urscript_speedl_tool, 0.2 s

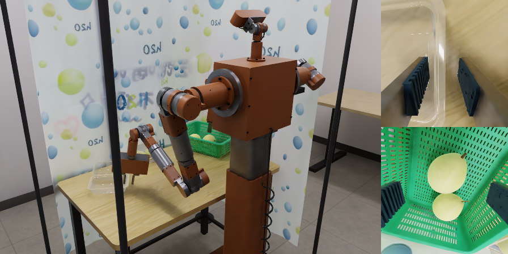R 123 664 1818, -11 98 14, -27 11 -96, 87. L -289 761 1354, -19 93 32, 98 16 13, 30. Camera 802, 0 34 94, 100 0 0

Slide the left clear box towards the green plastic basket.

speedl(in_tool([0.000, 0.000, 0.000, 0.00, 0.00, 0.00]), a=5) # right
rq_move(0) # right
speedl(in_tool([-0.001, 0.000, 0.002, -0.01, 0.00, 0.02]), a=5) # left
rq_move(195) # left
